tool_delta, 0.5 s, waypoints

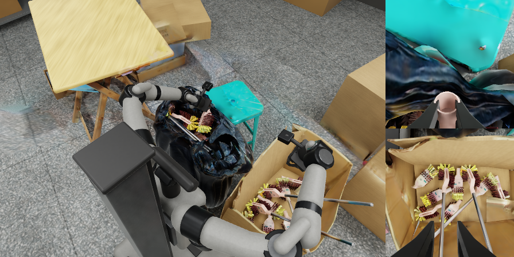R 361 894 521, -23 94 24, 65 -4 76, 20. L 83 1100 973, 51 77 39, 76 -19 -62, 13. Camera 1695, 0 80 60, 100 0 0

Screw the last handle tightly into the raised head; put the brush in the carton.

R498499502501500500499 L523508450491471559487
